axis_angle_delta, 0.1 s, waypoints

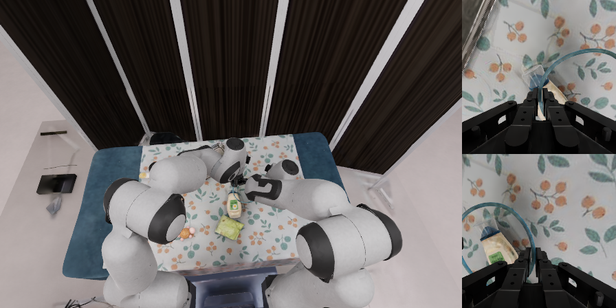R 402 -160 119, 12 25 -96, -41 -87 -28, 8. L 461 -45 125, 0 1 -100, -43 -90 0, 6. Camera -91 -13 1201, 56 -2 -83, -4 -100 -1

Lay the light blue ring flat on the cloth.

right position: -0.1 -0.1 -0.1; rotation: 0.17 0.11 0.98 0.5; gripper: 0.0
left position: 0.0 0.0 0.0; rotation: 0.23 0.48 0.85 0.3; gripper: 0.0
